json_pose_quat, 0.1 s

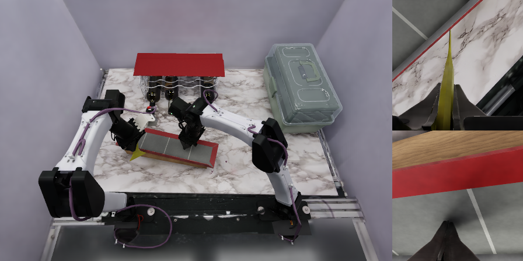R 248 78 82, 7 11 -99, -52 -84 -13, 0. L 220 279 141, 5 -33 -94, -82 -55 15, 7. Camera -110 43 852, 49 -1 -87, -1 -100 0
{"right": {"position": [0.248, 0.078, 0.082], "rotation": [0.063, -0.960, 0.272, -0.020], "gripper": 0.000}, "left": {"position": [0.220, 0.279, 0.141], "rotation": [0.135, 0.876, -0.453, 0.098], "gripper": 0.007}}

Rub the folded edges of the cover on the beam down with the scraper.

{"right": {"position": [0.243, 0.072, 0.071], "rotation": [0.040, -0.961, 0.272, -0.017]}, "left": {"position": [0.251, 0.275, 0.165], "rotation": [0.118, 0.865, -0.463, 0.151], "gripper": 0.000}}
